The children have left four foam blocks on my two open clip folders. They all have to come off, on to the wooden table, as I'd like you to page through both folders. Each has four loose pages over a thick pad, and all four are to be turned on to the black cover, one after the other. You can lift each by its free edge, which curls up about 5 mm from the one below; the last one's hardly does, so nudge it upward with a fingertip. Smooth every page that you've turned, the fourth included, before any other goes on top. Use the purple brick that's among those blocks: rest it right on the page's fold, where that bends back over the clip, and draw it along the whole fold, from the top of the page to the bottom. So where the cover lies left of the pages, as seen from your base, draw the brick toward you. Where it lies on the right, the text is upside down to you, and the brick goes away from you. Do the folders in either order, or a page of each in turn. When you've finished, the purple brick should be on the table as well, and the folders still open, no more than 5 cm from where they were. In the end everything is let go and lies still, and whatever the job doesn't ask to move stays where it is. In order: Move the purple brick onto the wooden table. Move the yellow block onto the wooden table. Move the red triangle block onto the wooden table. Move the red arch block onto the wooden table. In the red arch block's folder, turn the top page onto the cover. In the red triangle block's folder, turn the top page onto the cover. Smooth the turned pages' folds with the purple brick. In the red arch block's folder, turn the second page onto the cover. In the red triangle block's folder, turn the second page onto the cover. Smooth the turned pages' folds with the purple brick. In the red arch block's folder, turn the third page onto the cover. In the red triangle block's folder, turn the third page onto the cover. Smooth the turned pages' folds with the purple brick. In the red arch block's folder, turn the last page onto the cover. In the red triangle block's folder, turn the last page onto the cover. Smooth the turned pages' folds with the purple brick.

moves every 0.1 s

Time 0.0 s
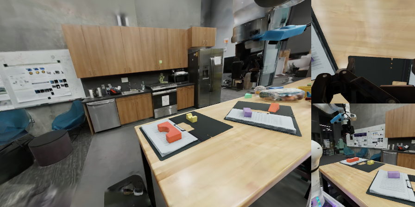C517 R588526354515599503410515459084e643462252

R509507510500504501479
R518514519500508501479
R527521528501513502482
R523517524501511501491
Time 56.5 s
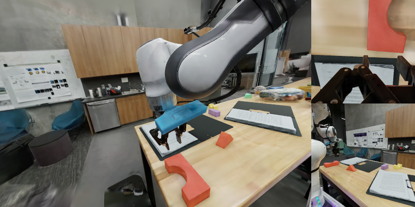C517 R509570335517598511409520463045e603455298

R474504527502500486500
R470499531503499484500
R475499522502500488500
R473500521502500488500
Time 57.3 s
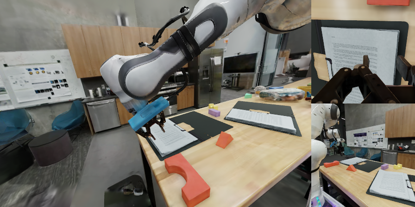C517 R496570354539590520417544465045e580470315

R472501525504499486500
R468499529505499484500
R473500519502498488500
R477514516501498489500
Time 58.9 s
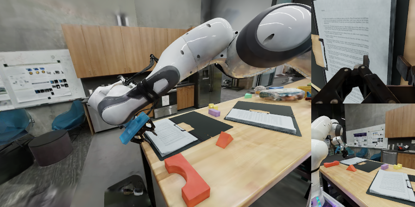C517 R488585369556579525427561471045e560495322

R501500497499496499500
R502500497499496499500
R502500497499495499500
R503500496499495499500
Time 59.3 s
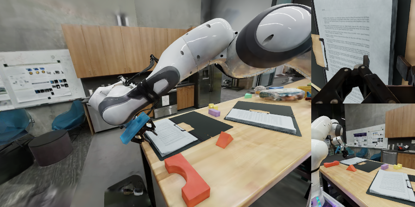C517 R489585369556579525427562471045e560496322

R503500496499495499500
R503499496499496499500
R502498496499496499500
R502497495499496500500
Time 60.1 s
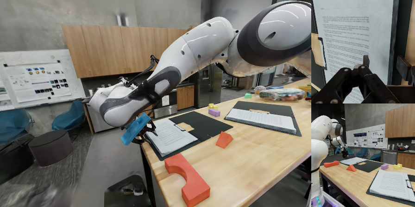C517 R489586369556579526428562469045e560494321

R502496496
R500498497
R500500497
R499501498
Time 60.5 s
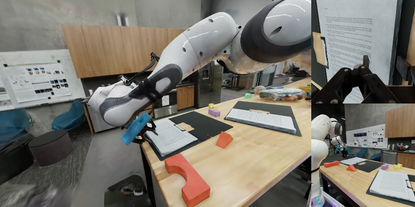C517 R490585368556578527429562468045e561493320

R499502499
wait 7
R499500500
R499500501
R499500500
R499500501
R499500500
R499500500
R499500501
R499500500
R499500500
R499499500
R499499500
hold
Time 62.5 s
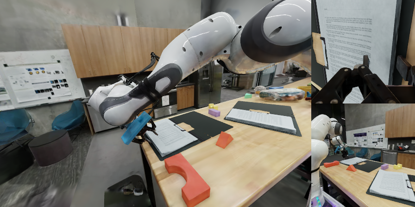C517 R489584368556579527428562468045e561493320

hold
hold
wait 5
R502498500500500500460
R503497500500500499460
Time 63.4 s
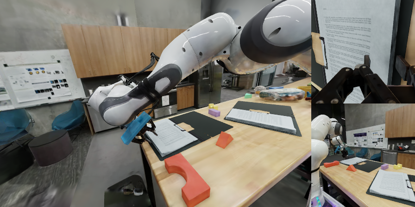C517 R489585368556579526428561468038e561493321

R506495502500500499460
R509493503500500499467
R512490505500500500477
R516488507500500500486
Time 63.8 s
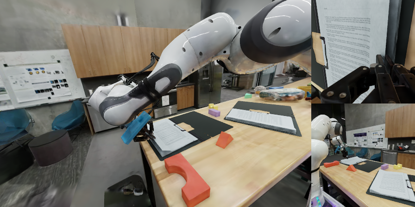C517 R489584369556579526428562467004e561492321

R521466508499500501500
R525447510499500503500
R535434513497500508500
R544428515495499512500
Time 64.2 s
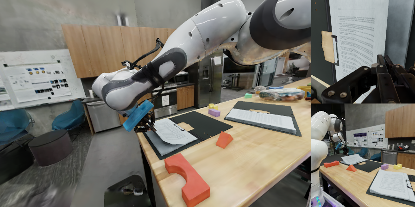C517 R492572372552582523425557466002e567485321

R555433518493499516498
R562442520492499520499
R564459519492498520499
R564472517494498518499
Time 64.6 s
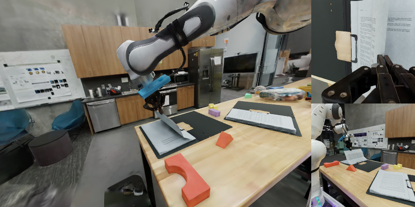C517 R505553379535593514416538462002e586468318

R558483512495498516499
R556491510496498516499
R554494510496499516499
R553496510496499515499
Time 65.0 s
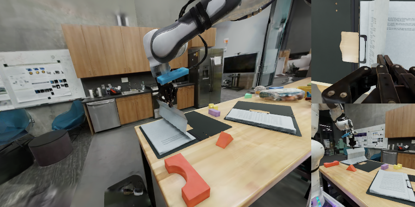C517 R517548385519598507411520460002e600459312

R542498505498499510499
R537501504499499508499
R531503501499499508499
R529505501499499508499
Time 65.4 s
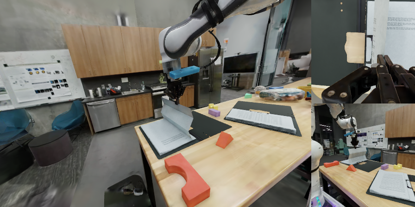C517 R525547388510599503410510458002e607456308

R529505502499500507499
R527504501499500505499
R524504500500500504499
R521504499500500504499
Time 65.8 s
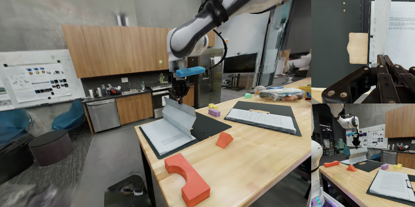C517 R530547390505600501409504458002e609455306

R520504498500500504499
R521504499500500504499
R521503499500500503499
R518503498
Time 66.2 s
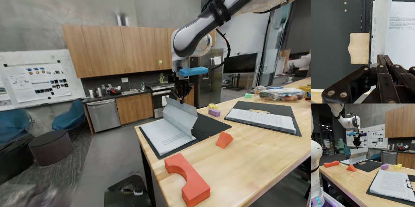C517 R533547391501600499409501458002e611454305

R515503496
R512504495
R512504495
R512504495
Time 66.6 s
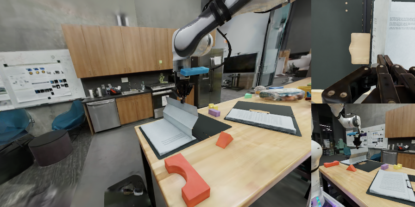C517 R533547391501600499409500458002e611454304

R512504495
R511503495
R508503496
R505502497
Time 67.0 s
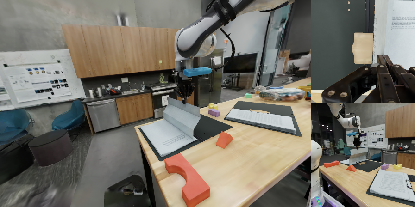C517 R536548390500600500409500458001e612454302

R502501498
R499501500
R498501501
R498501501
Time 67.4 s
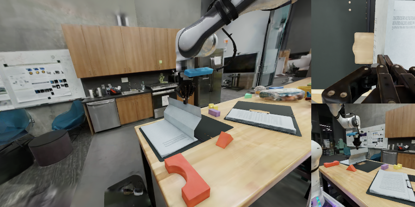C517 R537548390500600500409500458001e613453301

R498501501
R498501501
R498500501
R498500501
R498500502
R498500502
R510507507497501506540
R522513513495501511540
R532518517494500514540
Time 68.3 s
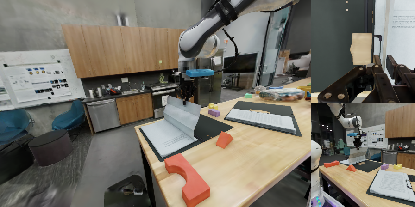C517 R538550391494600496409493459017e614453302

R540522519494500515532
R540524517494500515523
R538525515495500515515
R527518510497499511506
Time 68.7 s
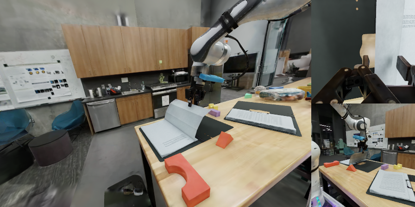C517 R550557397478597489411475461045e616453304

R524522509497499509500
R522527509497499509500
R524533512497499510500
R522529511498499508500
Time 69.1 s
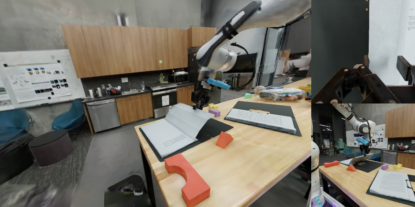C517 R557565399468594485414465462045e617454307

R524531512498499506500
R523532513499499505500
R525535514499499505500
R520528511499499504500
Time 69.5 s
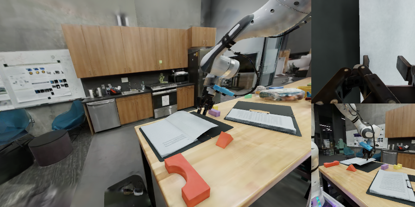C517 R565574403463591483417459463045e617456313

R525512513500500500500
R529494516502500497500
R530483518504499495500
R530470511507497488500
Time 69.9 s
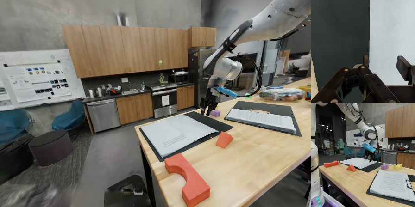C517 R572575407464592485416461462045e618456315

R529461500509496483500
R534467490511495479500
R539475483512495478500
R533487480510497483500
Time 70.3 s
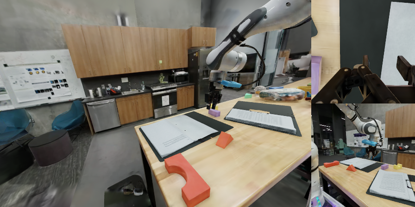C517 R582567408483598493414481453045e620454307

R537495480511497484500
R541500481512496483500
R536501484511497485500
R539500483512497485500
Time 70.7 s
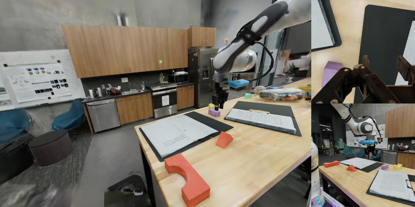C517 R593568404498600502415499448045e622452298

R543498484513496484500
R537497486512497486500
R539497484512496485500
R542497484514495484500
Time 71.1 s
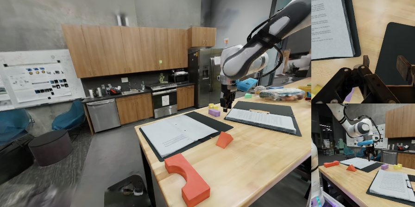C517 R604569401513598512419518444045e624452291

R535496486512496486500
R537497484513496486500
R540496484514495484500
R535496487512496487500
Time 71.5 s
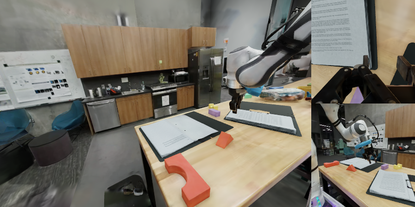C517 R616570397527593523427536442045e624452283

R537497485513496486500
R540496486514495485500
R534496488513495487500
R531507489511496489500
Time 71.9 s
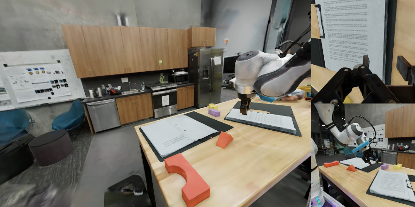C517 R627571394538586534437552442045e622452277

R526516492510497491500
R524522495509497492500
R515525498506498496500
R508525502504499499500
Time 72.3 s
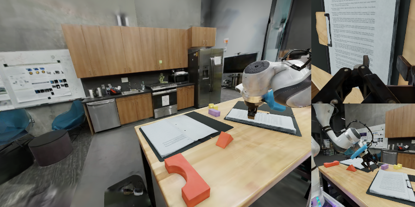C517 R635577392545579541444561444045e618452279

R502522505
R499518507
R498514509
R498510511
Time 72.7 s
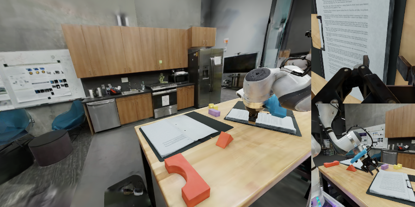C517 R635583391545579541444561444045e618452285

R498507511
R499504512
R501502512
R501500512
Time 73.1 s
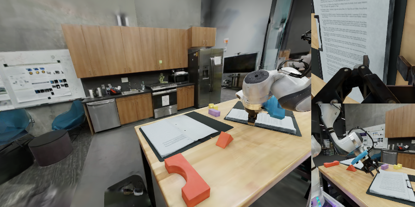C517 R636585392545579541444561444045e619452288

R502499511
R501498511
R501498510
R500498509
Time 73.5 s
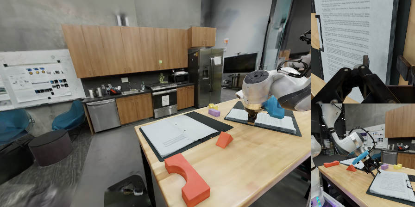C517 R637585393545579541444561444045e619452290

R500498508
R499498507
R499498507
R499499506
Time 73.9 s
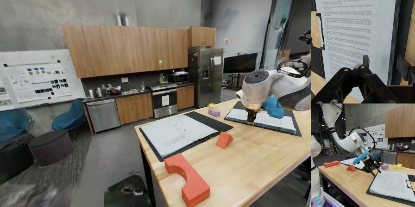C517 R637584394544579543443562445045e619452290

R500500504
hold
hold
hold
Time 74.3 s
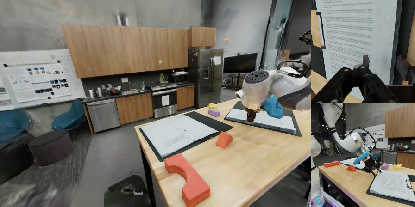C517 R637585395544579543443561446045e620452291

hold
hold
hold
R500498500500500499460
R501498500500500499460
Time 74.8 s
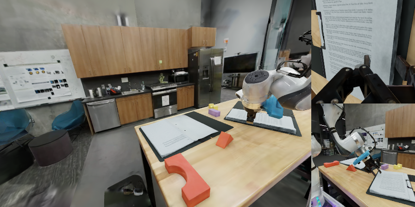C517 R637585395544579543443561446038e620452291

R503495503500500499460
R505493505500500499467
R508491507500500499476
R510489508499500499486
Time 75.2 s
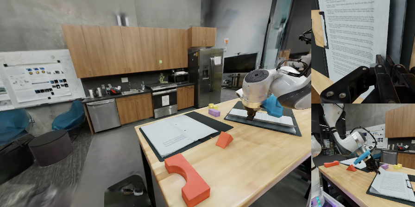C517 R638583397544578544443562447005e620452291

R512470509497500501495
R514452509495500503500
R518441514492499506500
R523432518491498508500
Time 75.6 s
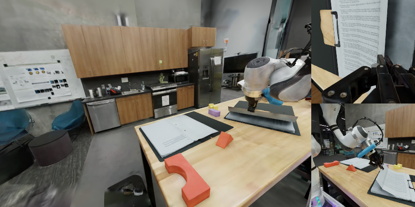C517 R642571402540583539438556445001e621452285

R530435523488497511500
R533443527484497513499
R531460526482497514499
R528474527482497514499
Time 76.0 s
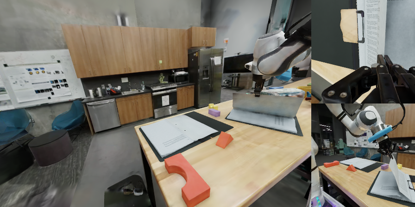C517 R654552411529590531432542440001e627452282

R522486526482497514499
R522494529482497514499
R522497531482497514499
R521498531483496513499
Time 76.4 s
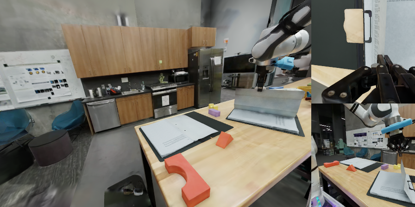C517 R664547418517597519428525436001e630452294

R513501523487496510499
R509503521488496508499
R505505517489496508499
R503503515490496509499
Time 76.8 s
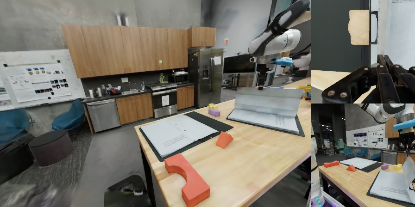C517 R670547424511599510426515434001e630454306

R502502514491496508499
R500502513493496508499
R498502511493496507499
R496502509494496507499
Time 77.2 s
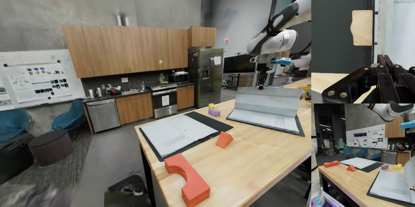C517 R674548428507600506426509433001e631456314

R495502508494497507499
R495502507495497507499
R494502507495497507499
R492501505496496506499
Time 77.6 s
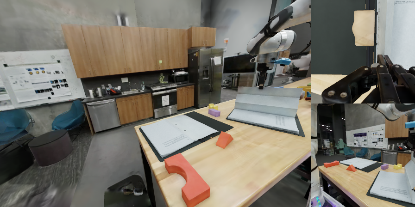C517 R676548430505600503426505433001e631458318

R490501503496496505499
R488501501497496505499
R487501500497496505499
R486501500497497505499
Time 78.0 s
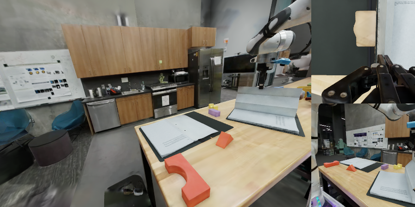C517 R677548430504600502426504433001e631458320

R486501499498497505499
R488500501499497504499
R491500502499498503499
R493500502
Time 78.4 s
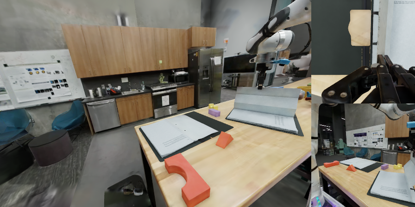C517 R674548430500600500427500431001e631459320

R496500502
R498500501
hold
hold
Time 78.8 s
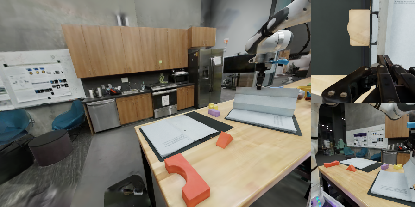C517 R673548431500600500428500431001e631459321

hold
R513506505500500500540
R525512511500500500540
R537518516500500500540
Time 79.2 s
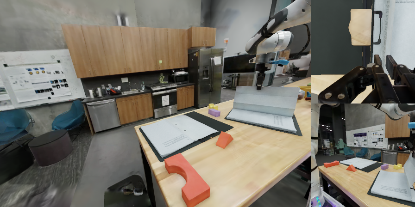C517 R675549432499600500428499431016e632460323

R535517514500500499533
R539520515500500499524
R540522516500500499515
R544524517501500498507
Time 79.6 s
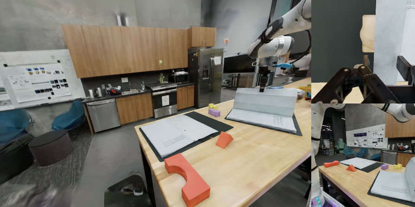C517 R685555435498600499428498431045e634464330

R536519514
R537522513
R537525512
R541529512
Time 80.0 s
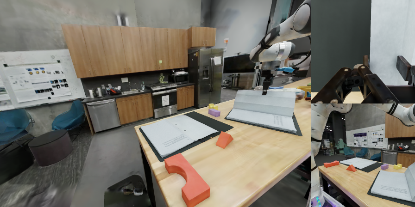C517 R693562438498600499428498431045e637469337

R535524509
R535528508
R534530508
R536535507
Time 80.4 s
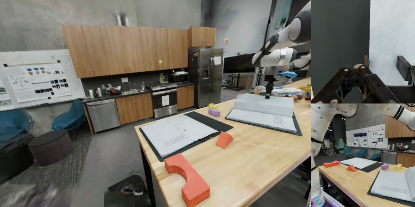C517 R701570440499600499428498431045e641475342

R530528506
R533523513
R537517521
R541514527
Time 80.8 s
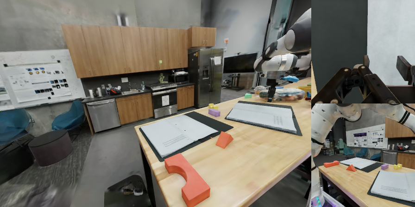C517 R709577442499600500428499431045e645481347

R536491525
R528469521
R503465513500502500500
R482469506500503500500
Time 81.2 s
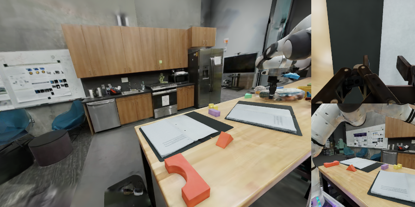C517 R715572448499600501428500431045e648486350

R466480499500505500500
R456491493499507499500
R451497487499508499500
R451500482499509498500
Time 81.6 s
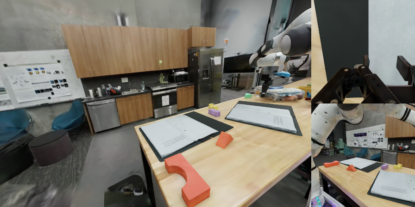C517 R702569451497600501426498433045e644483349

R467500481499507497500
R468500480500507497500
R467500480500508497500
R462501480501509497500
